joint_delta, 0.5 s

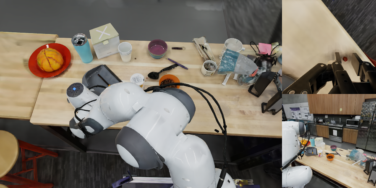R joints 33 27 15 -122 -12 148 13, 378 432 15, -1 0 -100, -69 72 1, 27. Camera 24 171 1027, 45 1 -90, -1 -100 -1

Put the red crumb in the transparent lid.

R501506499501488509516500
